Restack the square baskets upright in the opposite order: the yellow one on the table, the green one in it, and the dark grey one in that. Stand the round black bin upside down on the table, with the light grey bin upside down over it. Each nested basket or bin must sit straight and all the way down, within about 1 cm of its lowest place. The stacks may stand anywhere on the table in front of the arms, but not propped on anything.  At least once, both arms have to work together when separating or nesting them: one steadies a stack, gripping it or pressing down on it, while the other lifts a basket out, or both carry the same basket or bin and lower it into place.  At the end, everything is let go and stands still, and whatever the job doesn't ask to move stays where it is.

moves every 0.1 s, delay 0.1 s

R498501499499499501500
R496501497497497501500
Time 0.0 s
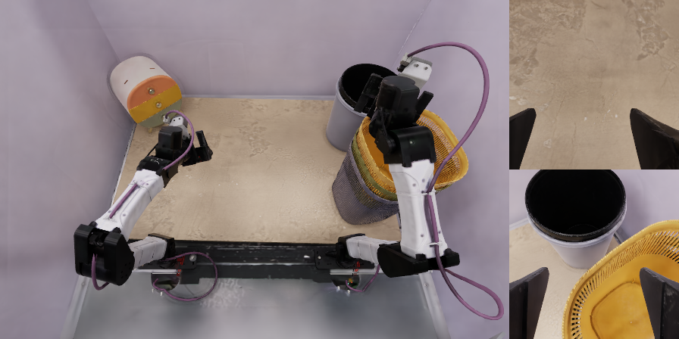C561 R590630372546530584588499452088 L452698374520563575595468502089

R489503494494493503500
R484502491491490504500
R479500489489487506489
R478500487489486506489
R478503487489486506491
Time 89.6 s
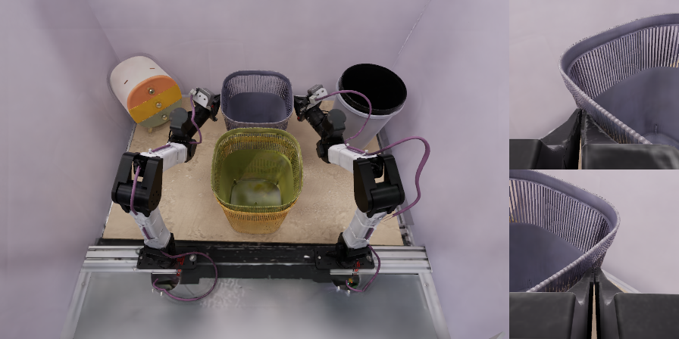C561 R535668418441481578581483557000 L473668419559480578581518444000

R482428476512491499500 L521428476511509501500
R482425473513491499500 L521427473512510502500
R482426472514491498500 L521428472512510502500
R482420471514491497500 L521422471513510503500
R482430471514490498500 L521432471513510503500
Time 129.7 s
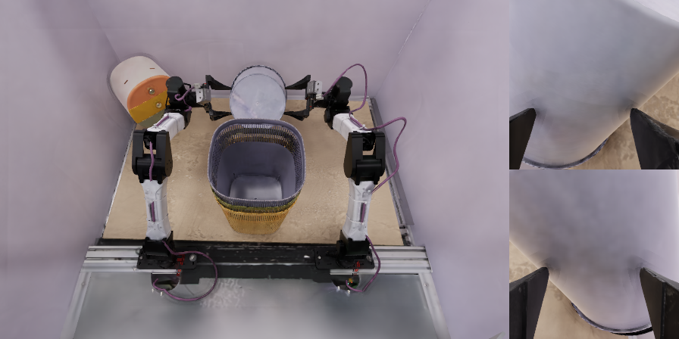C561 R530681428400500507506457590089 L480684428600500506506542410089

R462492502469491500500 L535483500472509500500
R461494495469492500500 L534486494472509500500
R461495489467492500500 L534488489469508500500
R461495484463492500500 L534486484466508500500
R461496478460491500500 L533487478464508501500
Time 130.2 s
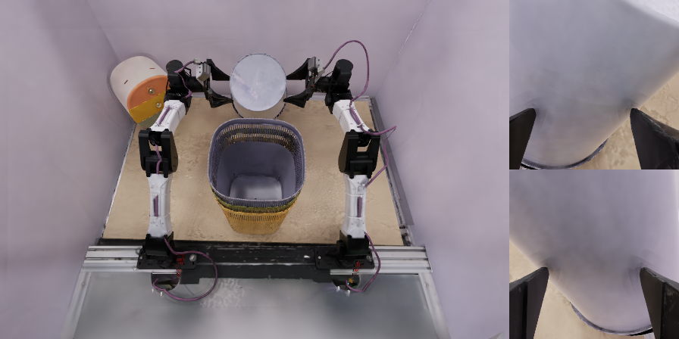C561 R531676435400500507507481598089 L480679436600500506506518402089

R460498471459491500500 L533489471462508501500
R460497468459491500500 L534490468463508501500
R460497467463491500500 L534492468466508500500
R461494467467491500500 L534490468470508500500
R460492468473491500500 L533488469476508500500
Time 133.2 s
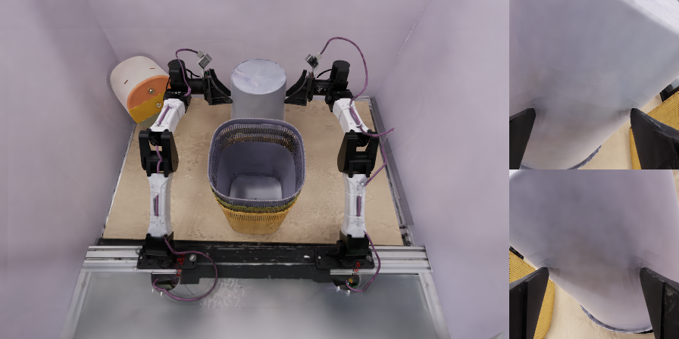C561 R531682429400502507507550586089 L480683429600502505505451413089

R460475475501490500500 L534473475501508500500
R460474474500490500500 L534471476501508499500
R460474475500491500500 L534471476501508499500
R460474475501491501500 L534471476501508499500
R460475475501491501500 L534472476501508499500
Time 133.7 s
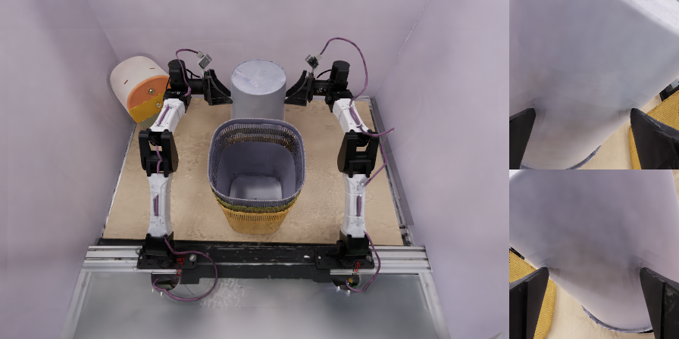C561 R531682429400502507507551586089 L480683429600503505505451413089

R460475475501491501500 L534473476501508499500
R460475475501491501500 L534473476502508500500
R460475475502491500500 L535473476502508500500
R460476475502491500500 L535473476502508500500
R460475475502491500500 L535472476502508499500
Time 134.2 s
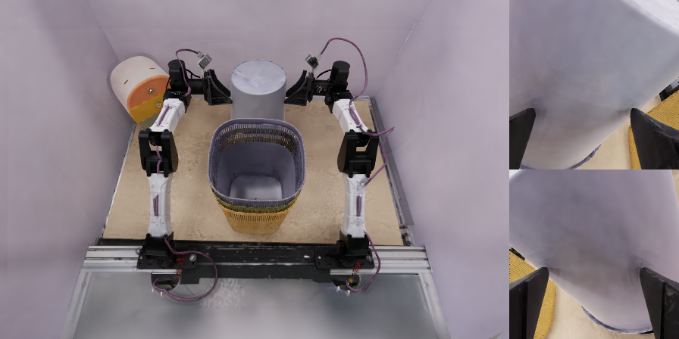C561 R531682429400502507507551586089 L480683428600503505505450413089

R460474475501491500500 L535471476502508499500
R460473475501491501500 L534471477502508499500
R460473476501491501500 L535472476502508499500
R460473476501491501500 L535472476502508499500
R460474476501491500500 L535472476502508499500
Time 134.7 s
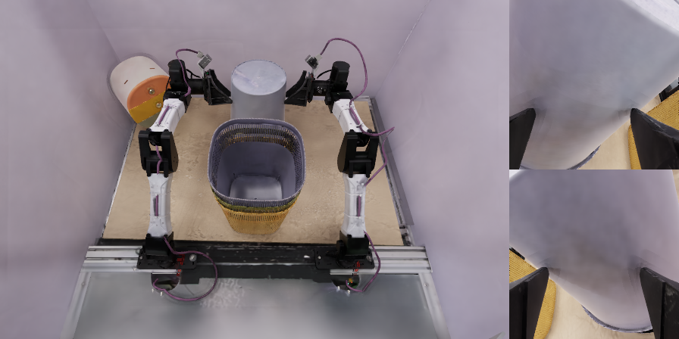C561 R531682429400502507507551586089 L480683429600503505505450414089

R460475475502491500500 L535473476502508499500
R460475475502491500500 L535473476502508499500
R460475476502491500500 L534474476502508500500
R460474476502491501500 L535473476502508500500
R460474476502491501500 L534473476502508500500
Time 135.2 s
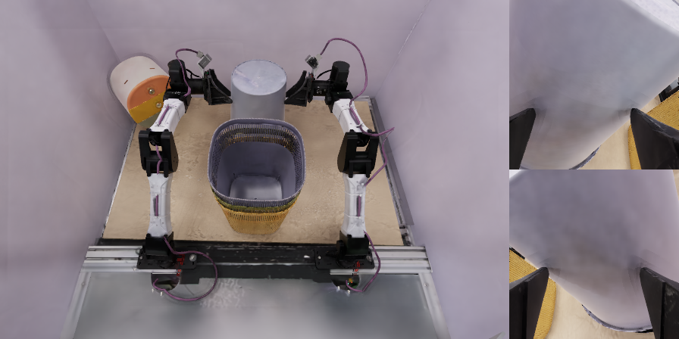C561 R531682429400502507507551586089 L480683428600503504505450414089

R460473476502491501500 L534471477502508499500
R460474476501491500500 L535471477502508499500
R460475475502491500500 L535471477502508499500
R460475475502491500500 L535472477503508499500
R460475476502491501500 L535472477502508499500
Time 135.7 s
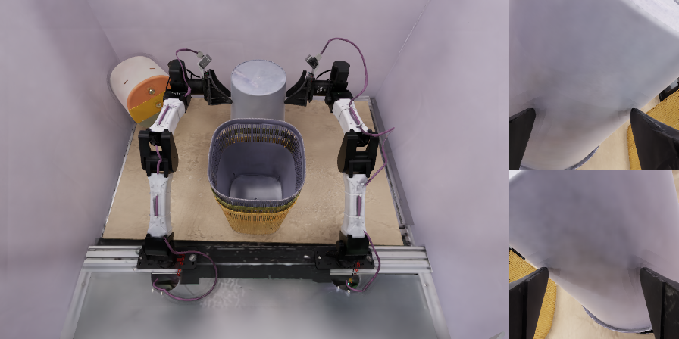C561 R531682429400502506506551586089 L480683428600503505505450414089

R460474476501491501500 L534473477502508499500
R460474476501491501500 L535473477502508499500
R460475476502491500500 L535474476503508500500
R460476476502491500500 L535474476503508500500
R460476476502491500500 L535474476503508500500
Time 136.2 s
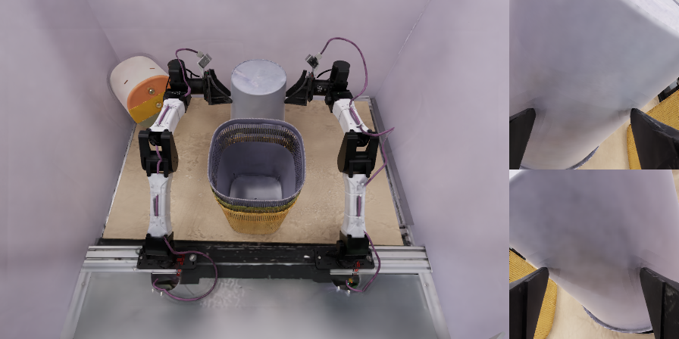C561 R531682429400502506506551586089 L480683428600503504505450414089

R460475476502491500500 L534472477503508499500
R460474476502491501500 L534471477503508499500
R460473476502491501500 L535471477503508499500
R460474477502491501500 L535472477502508499500
R460475476502491501500 L535472477503508499500
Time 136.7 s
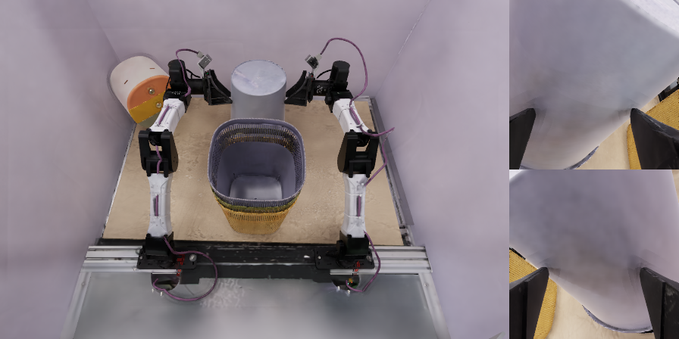C561 R531682429400502507506552585089 L480683428600503504505450414089

R460475476502491500500 L534473477503508499500
R460476476502491500500 L535473477503508500500
R460476476502491500500 L535473477503508500500
R460475476502491500500 L535473477503508500500
R461477477502491501500 L534475477503508499500
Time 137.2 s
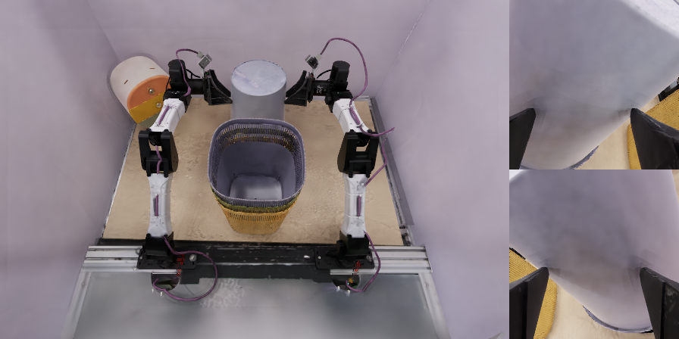C561 R531682429400502506506551586089 L480683428600503504505450414089

R461480477503491501500 L534478478504508499500
R462488478504492501500 L532485479505507499500
R464496478506492501500 L531494479506507499500
R465504479507492500500 L529502480508507499500
R467505481508493500500 L528503481509506499500
